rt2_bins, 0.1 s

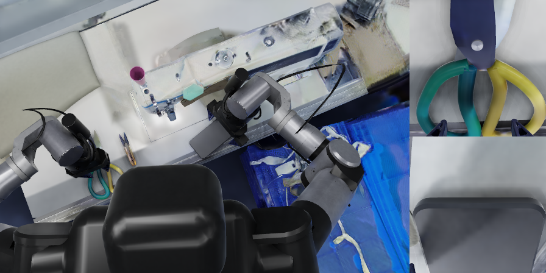R 288 -137 14, -12 21 -97, -80 -60 -3, 96. L 176 246 45, -21 -8 -97, 32 -95 1, 48. Camera 120 -81 1226, 12 0 -99, -6 -100 0

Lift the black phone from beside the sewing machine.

0 128 128 128 128 128 128 17 128 128 130 128 128 128 134
